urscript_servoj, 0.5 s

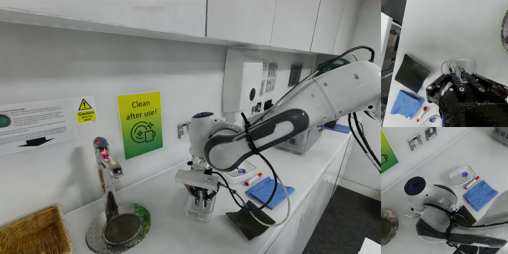R joints 15 21 13 -103 -4 123 88, 569 280 64, -2 -1 -100, 86 51 -2, 18. Camera 165 658 555, 74 -59 -33, -62 -78 1
servoj([0.2555, 0.3617, 0.2220, -1.8053, -0.0785, 2.1529, 1.5396])
rq_move(202)

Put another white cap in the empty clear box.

servoj([0.2593, 0.4147, 0.2124, -1.8229, -0.0891, 2.2396, 1.5495])
rq_move(199)
